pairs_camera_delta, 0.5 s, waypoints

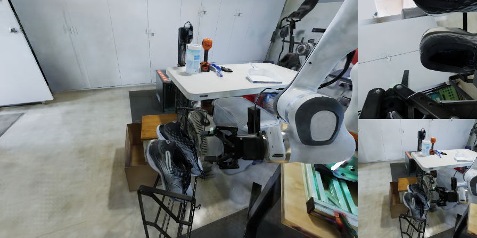R 73 87 467, -95 6 30, 17 91 37, 88. Camera 370, 4 -83 -55

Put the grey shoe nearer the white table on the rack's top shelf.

position x=+20 y=-6 z=-13 rotation rx=-1.3 ry=-1.0 rz=+1.4 grip=-1
